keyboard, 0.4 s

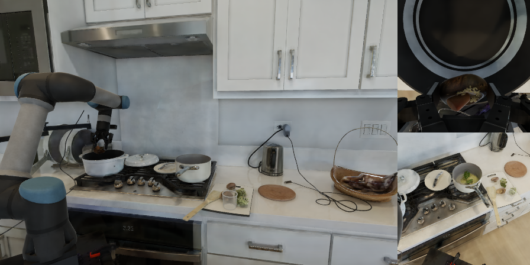R -589 308 1274, -6 93 -36, 98 0 -18, 59. Camera 512, 0 17 99, 100 1 0

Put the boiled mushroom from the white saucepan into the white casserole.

> a3 f90 s17
